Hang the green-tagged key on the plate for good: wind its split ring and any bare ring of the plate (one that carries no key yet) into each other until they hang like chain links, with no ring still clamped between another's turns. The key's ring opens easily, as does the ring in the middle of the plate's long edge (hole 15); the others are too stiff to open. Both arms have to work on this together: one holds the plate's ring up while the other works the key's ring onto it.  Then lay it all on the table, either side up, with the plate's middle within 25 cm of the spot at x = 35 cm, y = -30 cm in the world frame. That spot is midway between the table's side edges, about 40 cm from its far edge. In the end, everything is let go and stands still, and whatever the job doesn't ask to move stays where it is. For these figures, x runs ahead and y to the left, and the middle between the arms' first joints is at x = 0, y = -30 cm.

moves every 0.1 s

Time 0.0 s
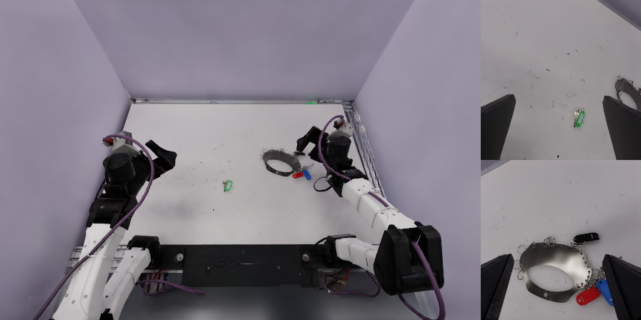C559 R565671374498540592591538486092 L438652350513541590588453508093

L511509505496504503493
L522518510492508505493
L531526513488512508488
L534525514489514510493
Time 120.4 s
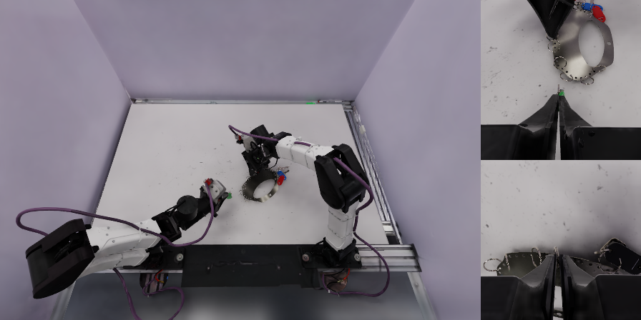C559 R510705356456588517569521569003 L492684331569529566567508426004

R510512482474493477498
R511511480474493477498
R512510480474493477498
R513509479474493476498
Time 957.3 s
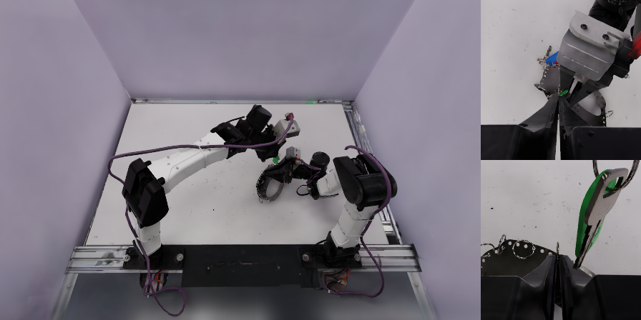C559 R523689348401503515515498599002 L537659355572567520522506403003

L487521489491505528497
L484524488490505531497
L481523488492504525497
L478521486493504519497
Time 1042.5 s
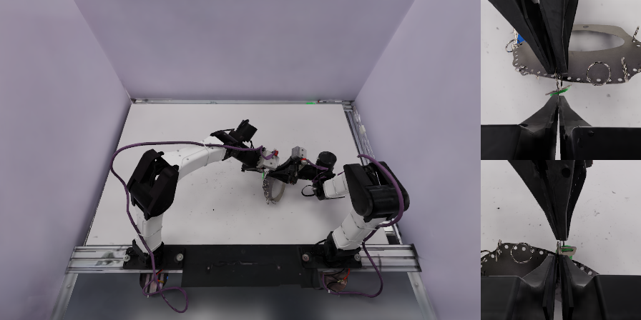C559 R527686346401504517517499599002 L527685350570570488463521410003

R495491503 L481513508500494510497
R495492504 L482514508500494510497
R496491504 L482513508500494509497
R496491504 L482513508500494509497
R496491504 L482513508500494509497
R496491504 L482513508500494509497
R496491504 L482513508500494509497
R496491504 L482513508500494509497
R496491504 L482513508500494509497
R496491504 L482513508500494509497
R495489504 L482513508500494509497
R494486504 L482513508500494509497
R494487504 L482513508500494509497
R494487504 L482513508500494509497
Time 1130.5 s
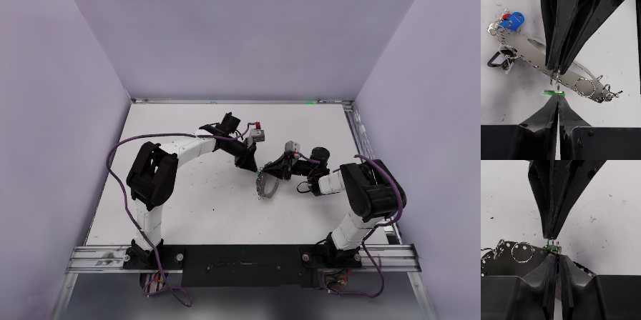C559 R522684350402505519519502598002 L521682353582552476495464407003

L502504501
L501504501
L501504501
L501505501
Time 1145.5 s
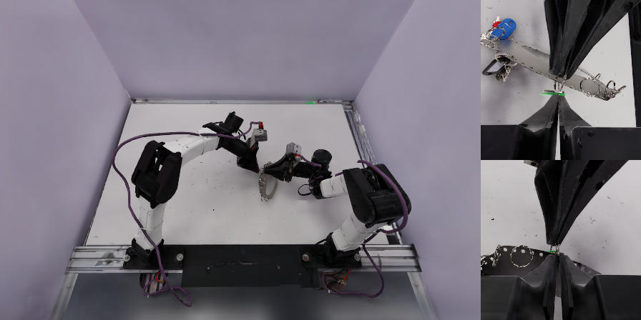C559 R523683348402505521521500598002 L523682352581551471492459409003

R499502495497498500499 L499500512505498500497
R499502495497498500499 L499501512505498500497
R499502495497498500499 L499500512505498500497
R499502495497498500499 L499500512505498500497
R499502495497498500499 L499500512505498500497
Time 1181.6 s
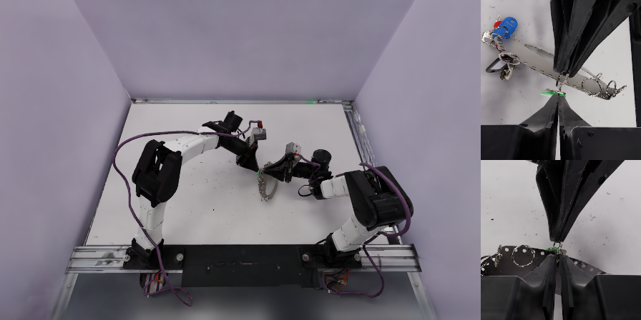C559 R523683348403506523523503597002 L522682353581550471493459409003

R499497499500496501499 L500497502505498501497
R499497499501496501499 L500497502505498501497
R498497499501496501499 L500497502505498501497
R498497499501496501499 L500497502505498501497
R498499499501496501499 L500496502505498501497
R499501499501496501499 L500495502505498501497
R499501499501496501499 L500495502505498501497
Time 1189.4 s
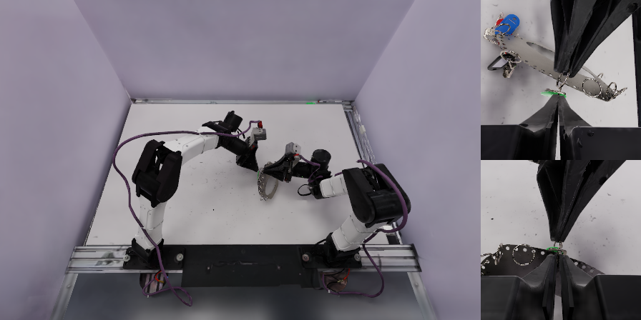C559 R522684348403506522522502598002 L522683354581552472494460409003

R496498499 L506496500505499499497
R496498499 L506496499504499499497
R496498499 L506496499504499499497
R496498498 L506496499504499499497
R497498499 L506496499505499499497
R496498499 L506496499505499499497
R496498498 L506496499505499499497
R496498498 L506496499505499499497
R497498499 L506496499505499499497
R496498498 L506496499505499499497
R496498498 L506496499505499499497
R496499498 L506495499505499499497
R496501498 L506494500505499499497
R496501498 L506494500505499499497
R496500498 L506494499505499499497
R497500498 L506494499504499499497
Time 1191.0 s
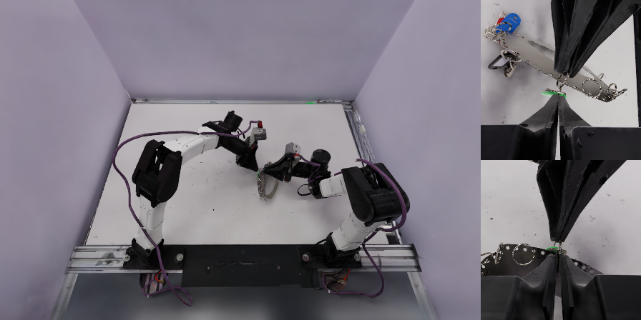C559 R522684348402505521522502598002 L522683354581552472494460409003

R497500498 L506494499504499499497
R497500498 L506494499505499499497
R497500498 L506494499505499499497
R497500498 L506494499505500499497
R496500498 L506494499505500499497
R497500498 L506494499505500499497
R497500498 L506494499505500499497
R497500497 L506494499505500499497
R497500498 L506494499505500499497
R497500497 L506494499505500499497
R497501497 L506493499505500499497
R496503497 L506492499505500499497
R496503497 L506492499505500499497
R497503497 L506492499504500499497
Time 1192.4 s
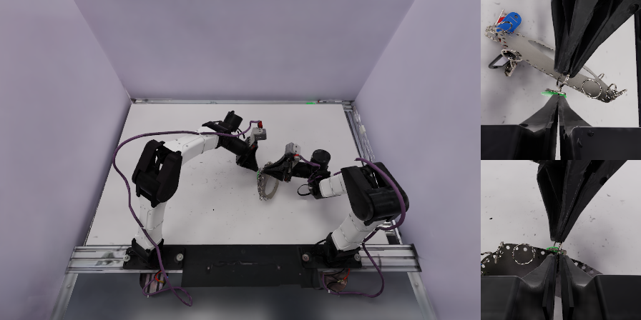C559 R522684348402505521521501598002 L522683354581552472495460409003

R497502497 L506491499504500498497
R497502497 L506491499504500498497
R497502497 L506491499504500498497
R497502497 L506491498504500498497
R497502497 L507491498504500498497
R497502497 L506491499504500498497
R497502497 L506491499504500498497
R497502497 L506491498504500498497
R497502497 L506491499504500498497
R497502497 L506491498504500498497
R497502497 L506491499504500498497
R497503497 L506490499504500498497
R497505496 L507489499504500498497
R497505496 L507489499504500498497
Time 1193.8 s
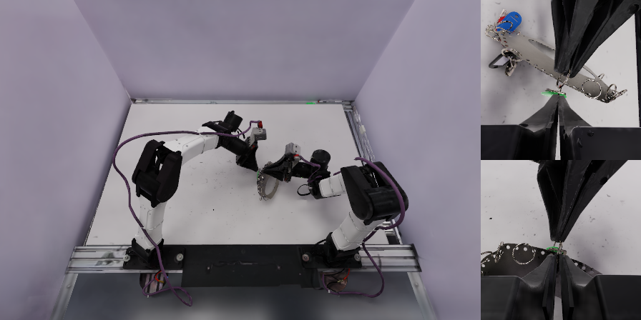C559 R522684348402505521521501598002 L522683354581553473495460408003

R497505496 L507489499504500498497
R497504496498498500498 L507489498504500498497
R497504496497498500499 L507489498504500498497
R497504496497498500498 L507489498504500498497
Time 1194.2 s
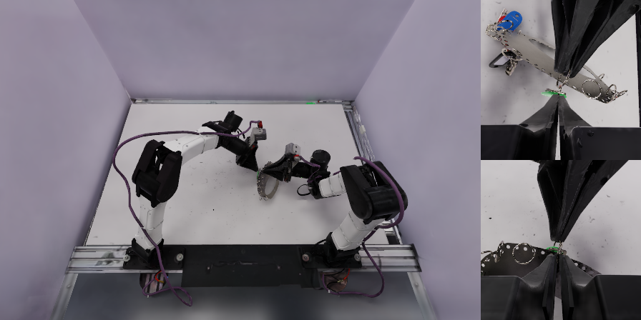C559 R522684349402505521521500598002 L522683354580553473496460408003

R497504496497498500498 L506489498504500498497
R497504496497498500498 L506489499504500498497
R497504496497498500499 L506489498504501497497
R497504496497498500499 L506489498504501497497
R497504496497498500498 L506489498504501497497
R497504496497498500499 L506489498504501497497
R497504496497498500499 L507489498504501497497
R497504496497498500499 L506489498504501497497
R497505496497498500499 L506488498504501497497
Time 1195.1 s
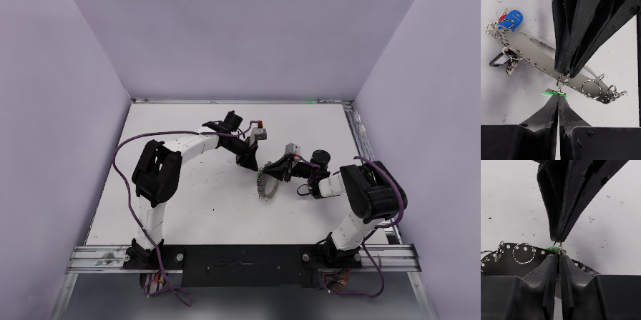C559 R522684349402504521521500598002 L522683355580553473496460408003

R497507496497498500498 L507487499504501497497
R497507496497498500499 L507487498504501497497
R497506495497498500498 L507487498504501497497
R497506495496499499498 L507487498504501497497
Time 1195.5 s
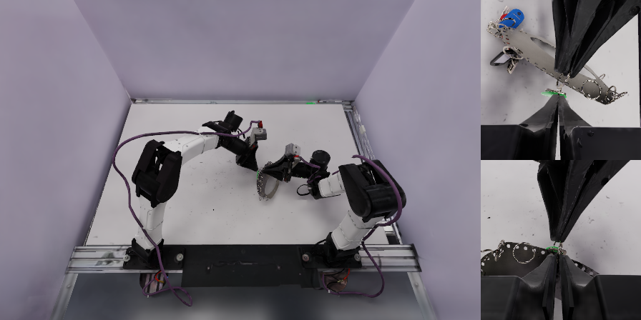C559 R522685349402504521521499598002 L522684355580554474497460408003

R498506495496499499499 L507486498504501497497
R498506495496499499498 L507486498504501497497
R498506495496499499498 L507487498504502496497
R498506495496499499499 L506487498503502496497
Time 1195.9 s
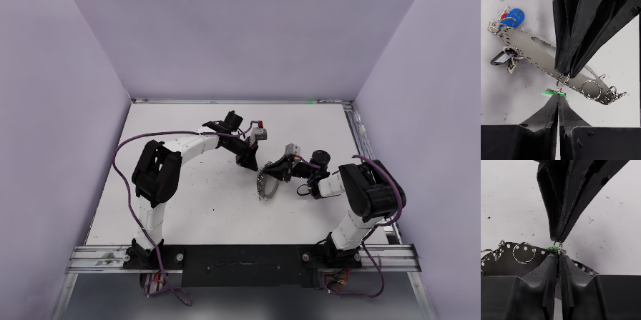C559 R522685349402504521521499598002 L522684355580555474498460408003

R497506495496499499498 L507487498503502496497
R498506495496499499498 L506487498504502496497
R498506495496499499499 L506487498504502496497
R498505495496499499498 L506487498503502496497
R498505495496499499498 L506487498503502496497
R498505495496499500499 L506488498503502496497
R498505495496499500498 L506487498503502496497
R498505495496499499498 L506487498503502496497
R498506495496499499498 L506488498503502496497
R498506495496499499498 L506488498503502496497
R498505495496499499498 L506488498503502496497
R498504496496499499498 L505490498503502496497
R498503497496499499498 L503493498503502496497
R498503497496499499498 L503493498503502496497
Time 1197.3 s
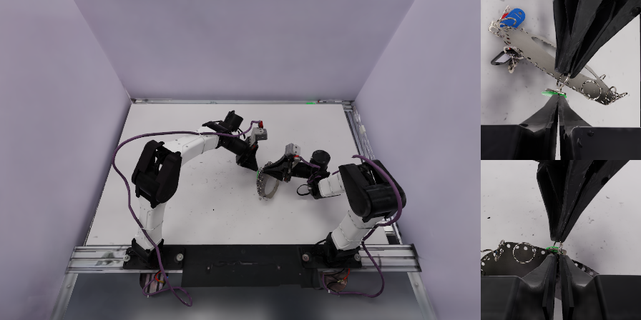C559 R522685349402504521521499598002 L522684355580555475498461408003

R498502498496499499498 L501496497503502496497
R498501498497499500498 L500498497503502496497
R498500498497499500498 L499498497503502496497
R498500499 L500498497502502496497
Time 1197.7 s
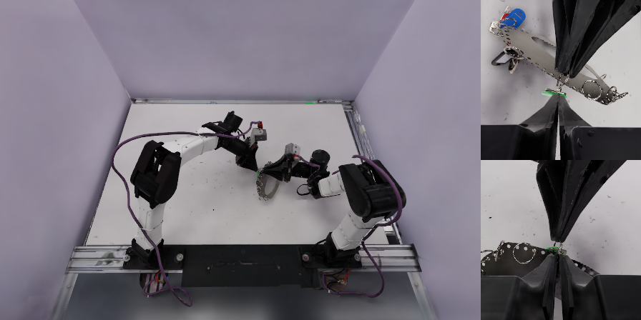C559 R522685349402504520520500598002 L521684355580555475498462407003

R498501499497499499498 L500497497502502497497
R499501499497499499498 L500498497501502497497
R499501499 L500497497501502497497
L500497497501502497497
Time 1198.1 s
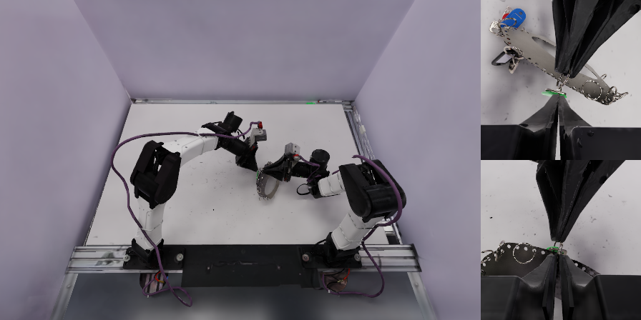C559 R522685349402505520520501598002 L521684355580555476498462407003

L500497497501502497497
L500497497501502497497
L500497497501502497497
L500497497501502497497
L500497497501502497497
L500497497501502497497
L500497498501502497497
L500497497501502497497
R499500500 L500497496501502497497
R499500501 L500497494501502497497
L499497494501502497497
L500497494501502497497
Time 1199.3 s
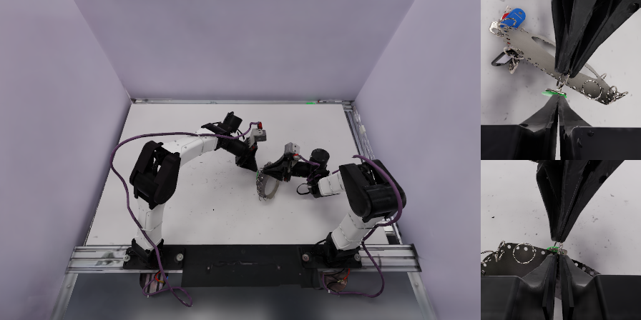C559 R522685348402505519519502598002 L521684354580555476497463407003

R500500502 L500497495501502497497
R500500502 L500497495501502497497
R500499502 L500497495501502497497
R500499502 L500496495500502497497
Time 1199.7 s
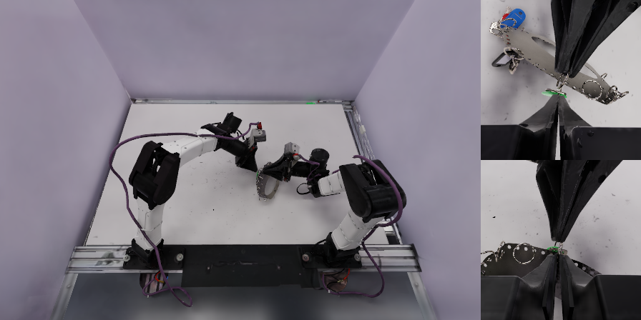C559 R522685348402505518518503598002 L521684354581554476497464407003

R500499502 L500496496500502498497
R500500503 L501497496
R500500503 L501497496
R500500503 L501497496
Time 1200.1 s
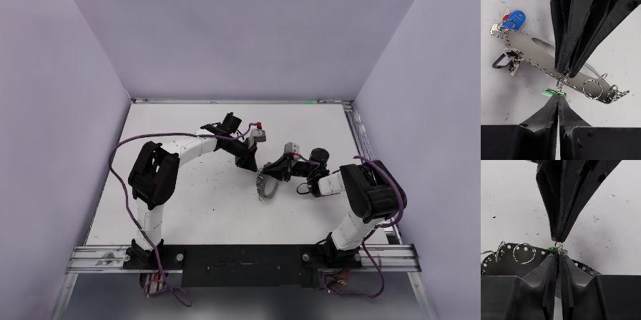C559 R522685348402505518518502598002 L521684354581554477497465407003

R500500502 L501498496
R500500502 L501498496
R500500502 L500498496
R500501502 L501498496
R500501502 L501498496
R501501502 L501498497
R501501502 L501498497
R501501502 L501498497
R501501502 L500498495
R501501503 L500498494
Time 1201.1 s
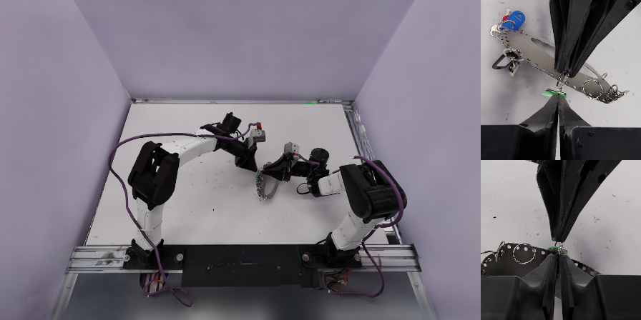C559 R522685348402505518518502598002 L521684354581554476496465407003

R501501503 L500498494
R501501504 L501498495
R501501504 L501499496
R501501504 L501499496
R501501504 L501499496
R501501504 L501499496
R501501504 L501499496
R501501504 L501499496
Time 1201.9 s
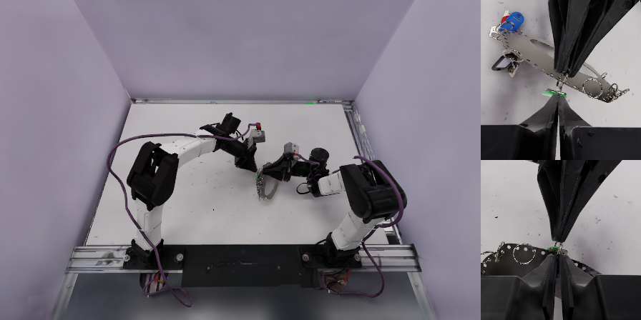C559 R521685348402505517517502599002 L521683354581554477496465406003

R501501504 L501499496
R501501504 L501499496
R501501503 L500499497
R501501503 L500499498
R501502503 L499499498
R501502503 L500499498
R501501503 L499499498
R501501502 L500499498
R501501502 L499499498
R501501501 L500499498
L500499498
L500500498
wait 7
R501501501 L499500497
R501501502 L499500495
R501501502 L499500496
R501501502 L499500496
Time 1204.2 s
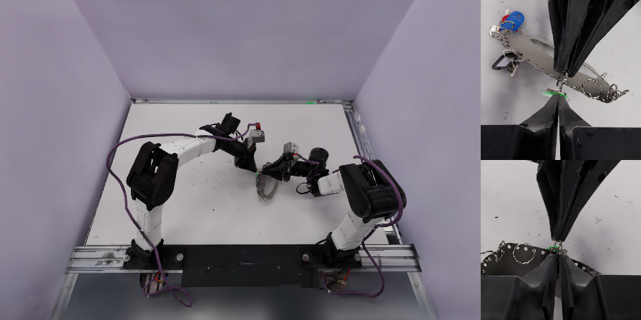C559 R521685348402505516517502599002 L520684354581554477496465406003

R501500502 L499499496
R501500502 L499499496
R501500502 L499499496
R501500502 L499499496
R501500502 L500499496
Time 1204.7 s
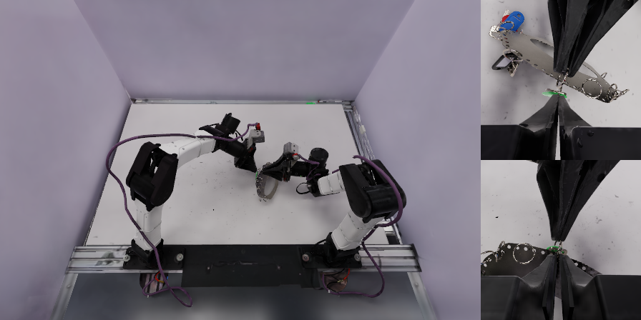C559 R521685348401505516516503599002 L520683353581553477496465406003

R501500502 L500499497
L500499497
L500499497
L500499498
L500499498
L500499498
L500500498
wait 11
L498500498
L495500497
L492500496
L492500496
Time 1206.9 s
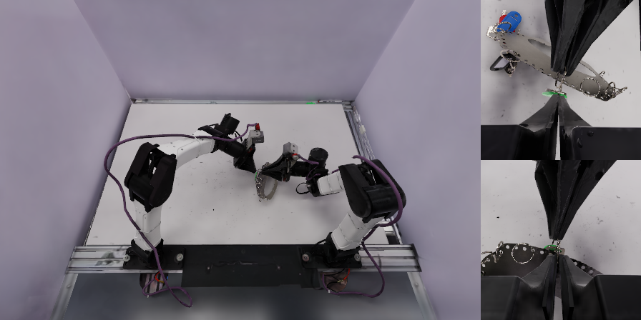C559 R521685347401505515515502599002 L519683352581554477497465407003

L493501497506502499498
R502500501 L494502498511505498498
R502501502 L494502499517507497498
R503501503 L495502501520508497497
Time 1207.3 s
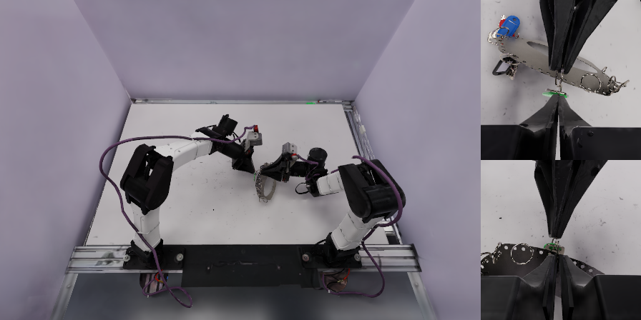C559 R520684347401505514514503599002 L518682351582553478492472404003

R504501504 L496503502522508497498
R505501504 L496503502523508498498
R505502504500503500499 L496504502523508498497
R506503504499503500499 L496504503524507499497
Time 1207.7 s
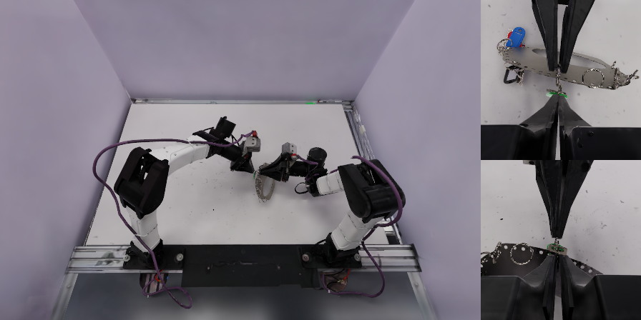C559 R519684347401504513513501599002 L517682351583553482484491402003

R506503505499504500499 L496504503518505500498
R507504505499504500499 L497505503513503501498
R507504505499504499499 L497506504508501502498
R507505505499504499499 L497507504505500502497
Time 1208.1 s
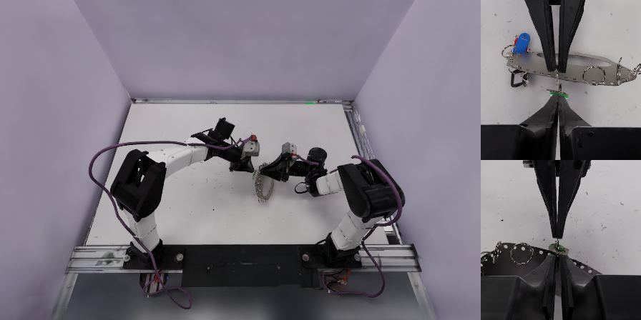C559 R519683347401504513513501599002 L517681350583553483480501402003

R507505505498504499499 L497507503504500503498
R507505505498504499499 L498507503504500503497
R507505505498504499499 L498507503504499503498
R507505505499504499499 L497506503503499503498
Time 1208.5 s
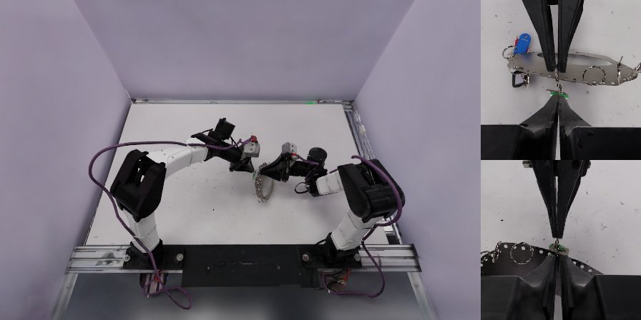C559 R519683346401504513513501599002 L517681350583554484479503402003

R507505504499504499499 L497506503502498502498
R506504504499504499499 L497505504
R506504504499504499499 L497505503
R506503504500504499499 L497504503
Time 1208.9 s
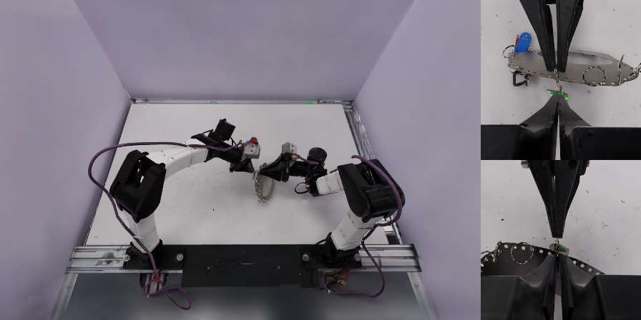C559 R520684347401505515515503599002 L517682350583554484478505402003

R506503504500504499499 L497504503
R503499499 L498505505
R495491489505493502499 L498513506499498503498
R493489486506491503499 L498516506498498504498
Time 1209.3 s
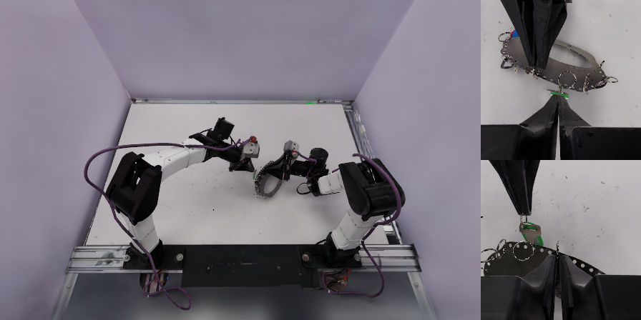C559 R523688352404509525526508596002 L517679349583553485478507403003

R493488487506491503499 L498516506498498504498
R494488489506492503499 L499514505498498503498
R495490492505493502499 L499511505499498503498
R496492494503495502499 L499504504
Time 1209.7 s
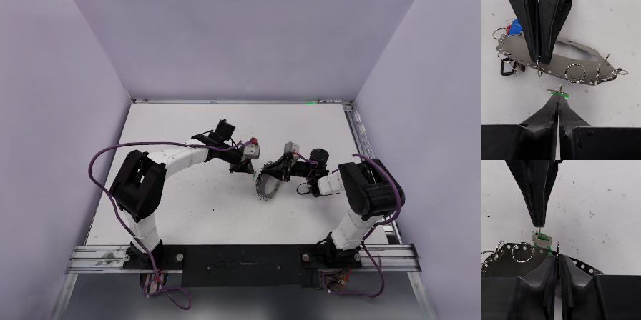C559 R522686349402506520520504598002 L517682350582555484478504402003

R497494496502497501499 L500500504
R498496499 L500499503
R499498500 L500498502
L501498502
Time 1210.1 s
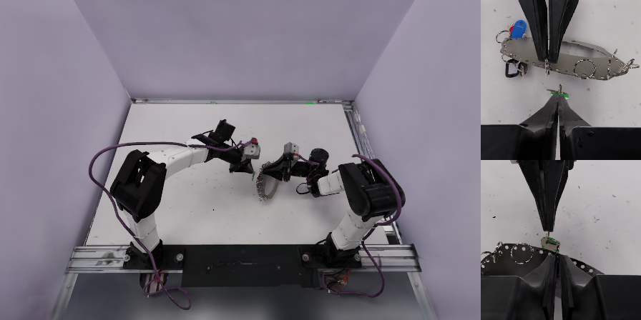C559 R521685348402505517518502598002 L517683350582556485479504402003

L501498501
L501497501
L501497501
L501498501
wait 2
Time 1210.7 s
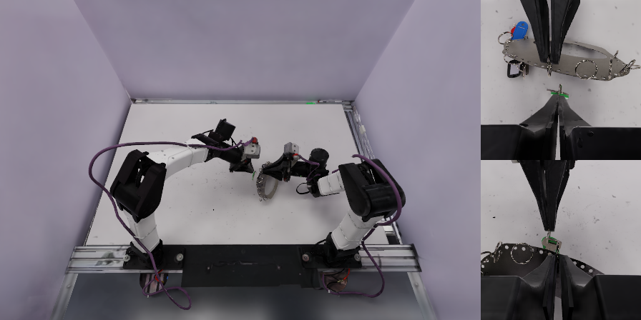C559 R521685348402505518518502598002 L517683350582556485480504402003

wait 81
L500499501499498501498
L501499503499496502498
L501499505498495502498
L501499507498493503498
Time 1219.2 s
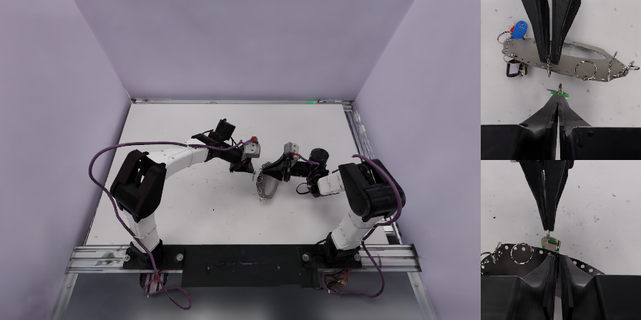C559 R521685348402505518518503598002 L517682350582555485481502402003

L501499509499492504498
L501499511499491505498
L502499510501492504498
L502498509502494503498
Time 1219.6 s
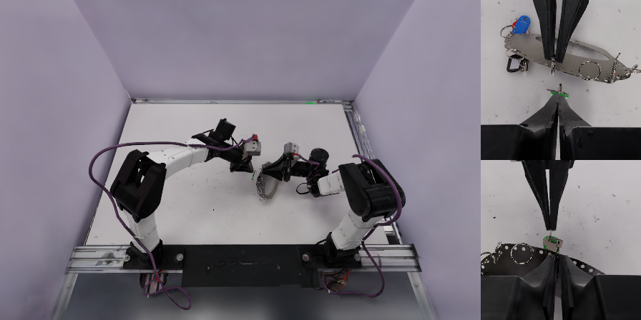C559 R521685348402505518518503598002 L517683351581557488486498401003

L502497508502496502498
L502497507503497502498
L501497506503497502498
L501498506503498502498
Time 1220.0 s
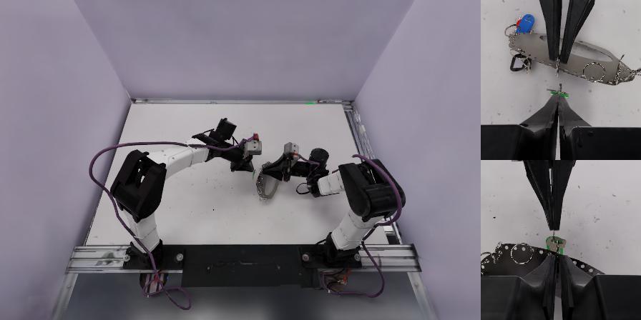C559 R521685348402505518518503598002 L517683352581558490489499401003

L501498504
L501497503
hold
hold
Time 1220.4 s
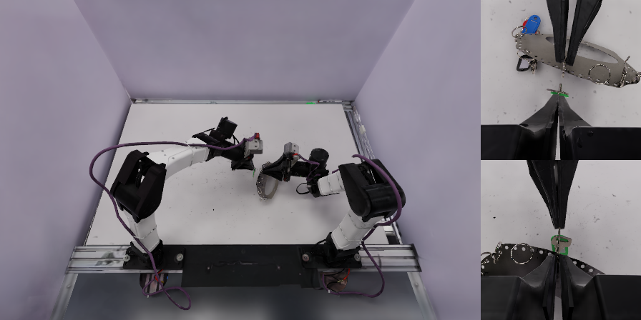C559 R521685348402505518518503598002 L518682354580559492490501401003

L500501498
L499501498
L499501498
hold
hold
hold
hold
hold
L499501498
R499500500 L499501498
L500501498
L500500498
L500500498
L500500498
L500501498
L500500498
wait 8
R499500501
R498500501
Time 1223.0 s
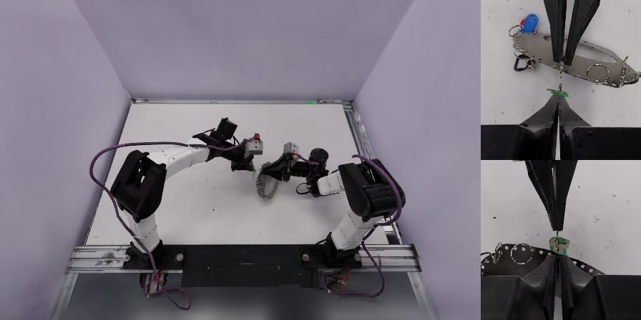C559 R521685348402505518518503598002 L518683353580559492490500401003

hold
hold
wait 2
L500499499
R499500501
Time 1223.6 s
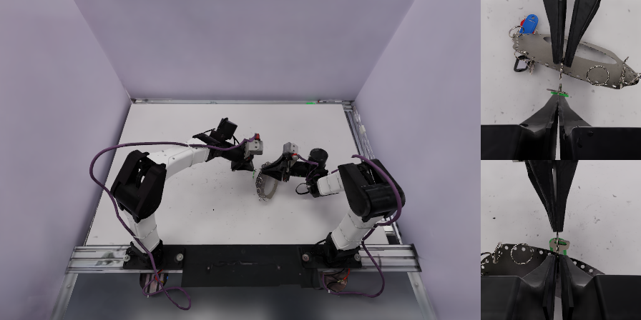C559 R521685348402505518518502598002 L518683353580559492490500401003

hold
L500497500
L500497500
L500497500
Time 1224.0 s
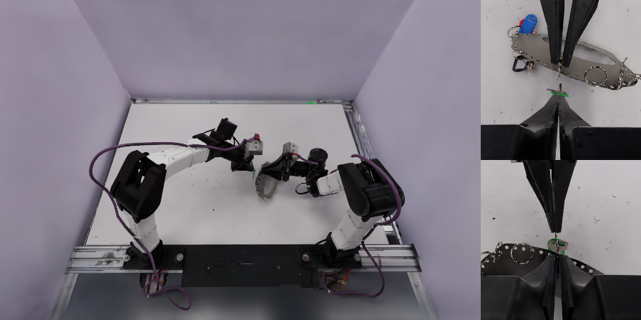C559 R521685349402505518518502598002 L517683353580559492490500401003

hold
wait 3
R499500500 L500501501
L500501502
L500501502
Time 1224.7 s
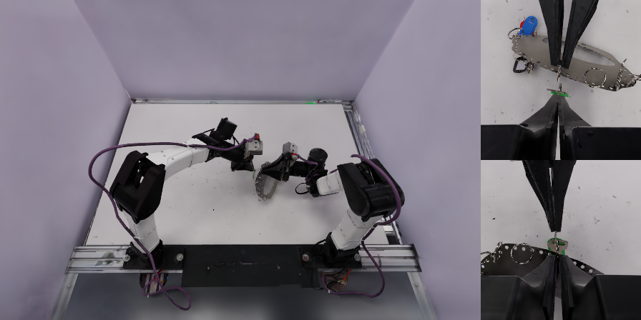C559 R520685349402505518518502598002 L517682353580559492490500401003

L500501502
L500501502
L500502502
L500501502
L500501502
L500502502
L500501502
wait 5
L501501501
L501501502
L501501502
hold
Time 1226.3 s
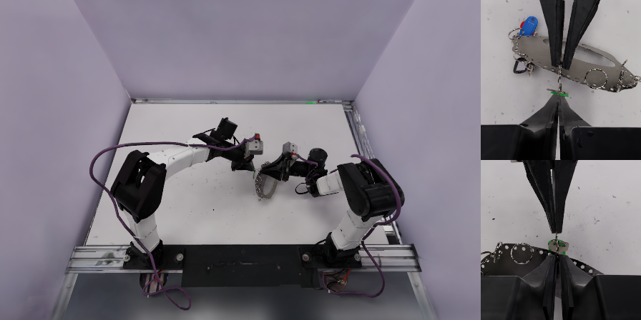C559 R520685349402505518518502598002 L518682353580559492489500401003

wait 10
L500500501
hold
hold
hold
hold
hold
L500500501
hold
hold
hold
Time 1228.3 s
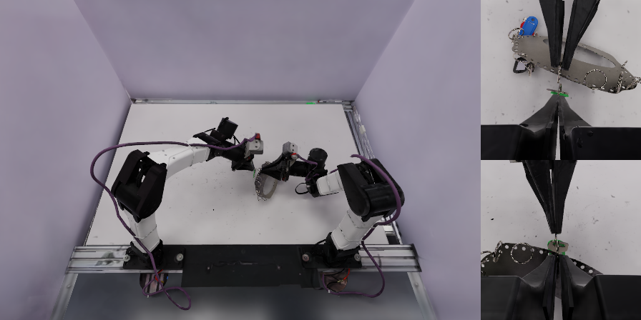C559 R520685349402505519519502598002 L518682353580559491489500401003

hold
hold
R501500500 L501500501
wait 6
L500499502
hold
hold
hold
hold
hold
L500499501
hold
hold
hold
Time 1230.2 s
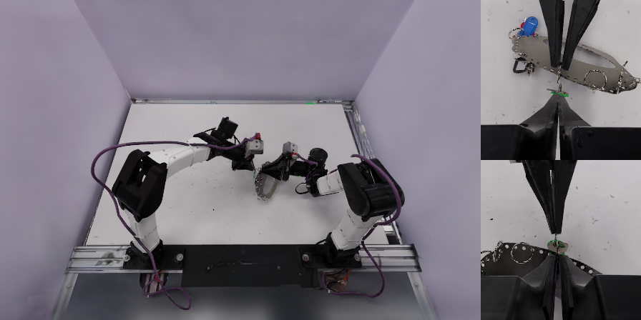C559 R521685349402505519519502598002 L518682353580559491489500401003

hold
hold
L500499501
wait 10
R500500499 L500500501
L500501502
hold
